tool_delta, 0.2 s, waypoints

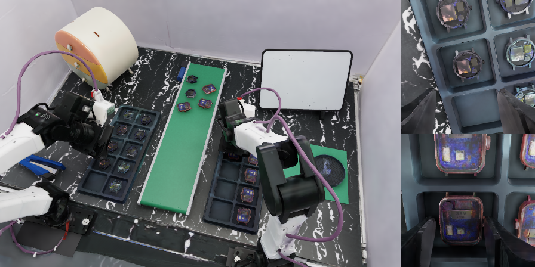R 115 863 511, 13 87 47, 97 -1 -24, 44. L -305 791 471, 21 88 44, 90 1 -44, 54. Camera 888, 0 83 55, 100 0 0

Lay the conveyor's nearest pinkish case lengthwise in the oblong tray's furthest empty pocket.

R502500496500500500507 L500500500500500500501
